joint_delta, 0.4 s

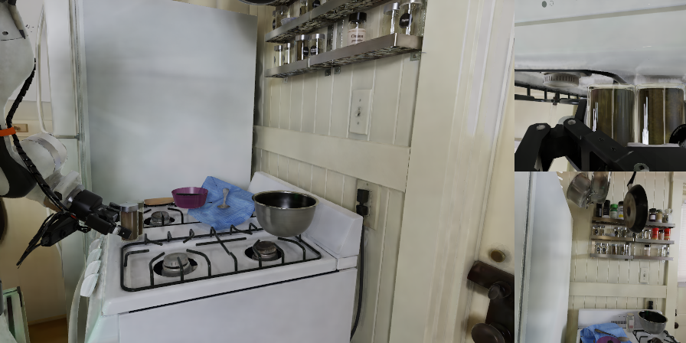R joints 0 -5 58 -163 -75 117 152, 335 137 52, 71 -54 -45, 58 81 -7, 85. Camera 74 -656 361, 63 75 -18, 77 -64 4

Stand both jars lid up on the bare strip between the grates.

R490521507542480461522460
